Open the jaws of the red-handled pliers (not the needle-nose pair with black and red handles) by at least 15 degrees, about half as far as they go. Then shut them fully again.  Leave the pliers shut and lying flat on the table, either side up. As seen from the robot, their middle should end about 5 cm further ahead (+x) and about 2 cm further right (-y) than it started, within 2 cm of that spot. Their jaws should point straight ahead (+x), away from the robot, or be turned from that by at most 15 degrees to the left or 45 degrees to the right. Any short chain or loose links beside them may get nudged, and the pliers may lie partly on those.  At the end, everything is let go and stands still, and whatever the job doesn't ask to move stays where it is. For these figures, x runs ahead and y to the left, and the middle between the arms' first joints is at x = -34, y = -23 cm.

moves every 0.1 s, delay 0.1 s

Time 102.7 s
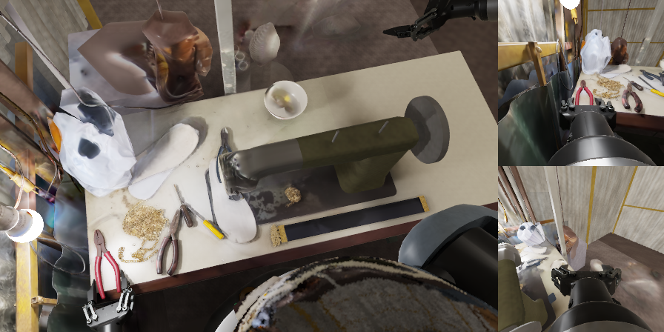C569 R582663403429559538545497589103e641650290 L423732272470544584594500533065e484664133

hold
L501491497
L503483493
L505474488500500500514
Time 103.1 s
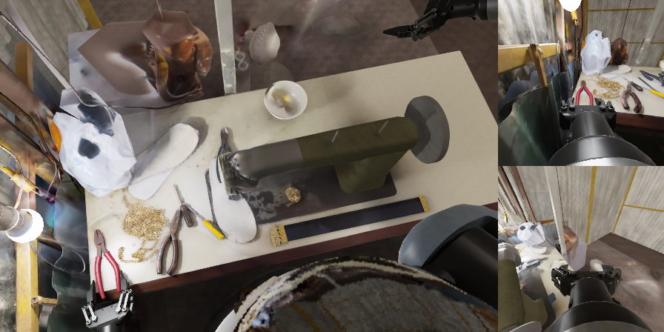C569 R582663403429559538545497589103e641650290 L424730271470544584594500534065e484663132

L506468486500500500514
L506470488500500500533
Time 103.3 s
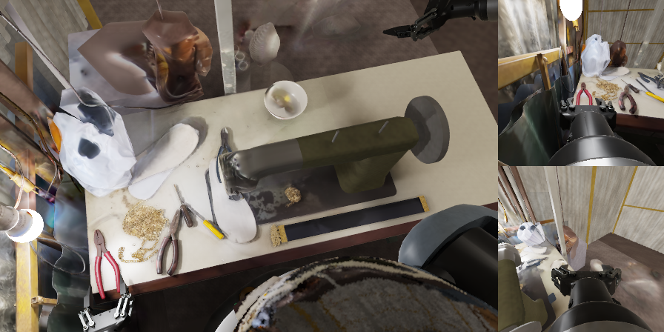C569 R582663403429559538545497589103e641650290 L425723267470545584594499534077e486658129

L506473490500501500526
L504485494500501500517
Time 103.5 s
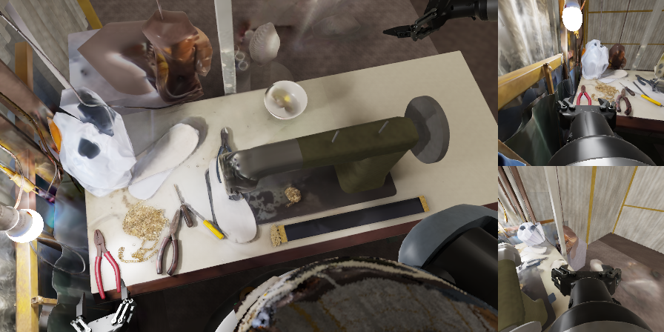C569 R582663403429559538545497589103e641650290 L425719265470545584594499534092e487654127

L501494499500500501505
hold
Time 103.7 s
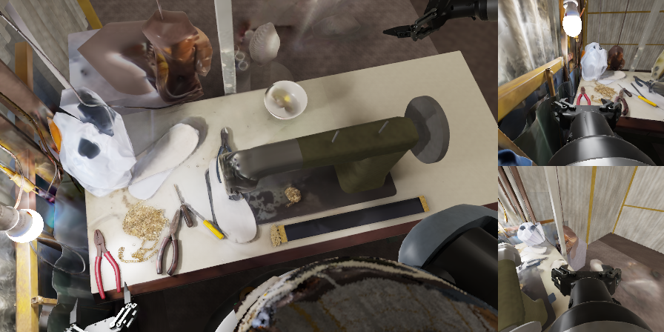C569 R582663403429559538545497589103e641650290 L426717264470545584594500533102e488652126

hold
hold
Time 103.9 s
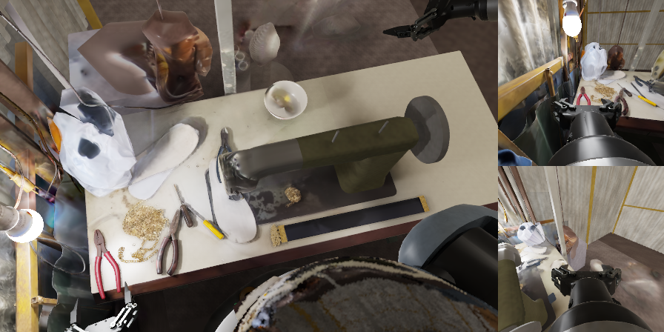C569 R582663403429559538545497589103e641650290 L426717264470545584594500533102e488652126

hold
hold
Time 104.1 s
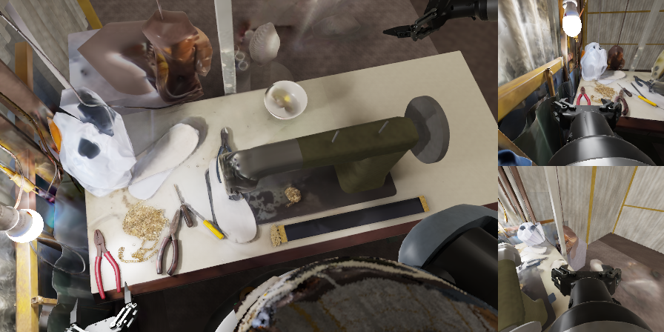C569 R582663403429559538545497589103e641650290 L426717264470545584594500533102e488652126

hold
hold
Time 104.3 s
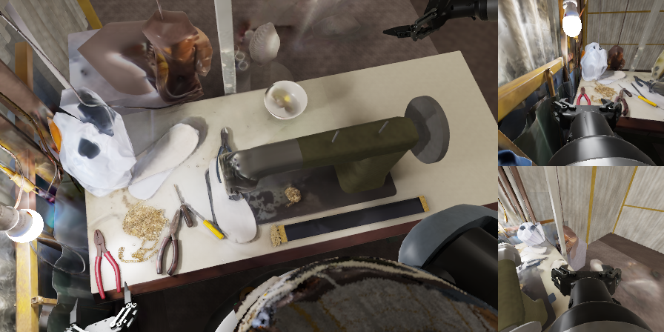C569 R582663403429559538545497589103e641650290 L426717264470545584594500534102e488652126

hold
hold
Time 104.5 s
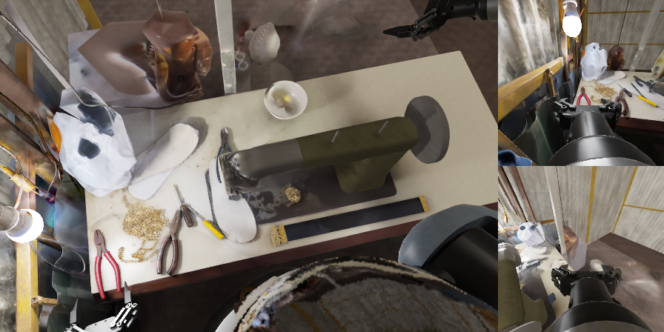C569 R582663403429559538545497589103e641650290 L426717264470545584594500534102e488652126

hold
hold
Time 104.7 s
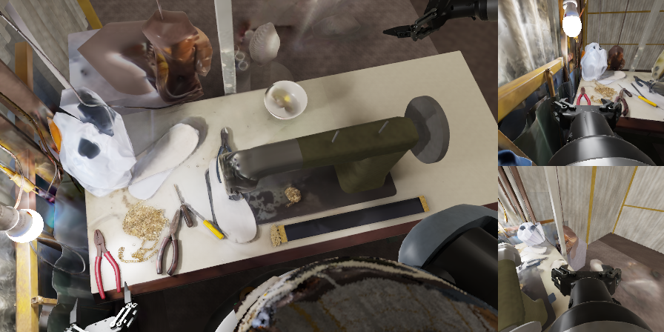C569 R582663403429559538545497589103e641650290 L426717265470545584594500534102e488652126

hold
hold
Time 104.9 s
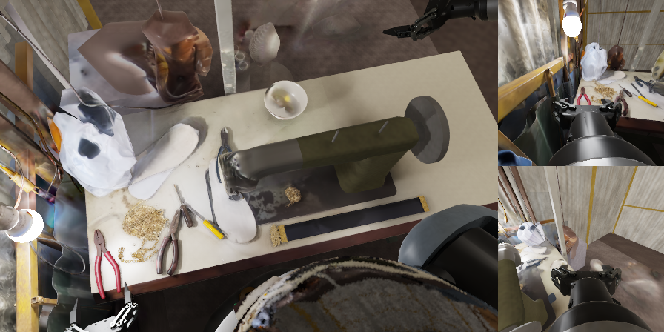C569 R582663403429559538545497589103e641650290 L426717265470545584594500534102e488652126

done
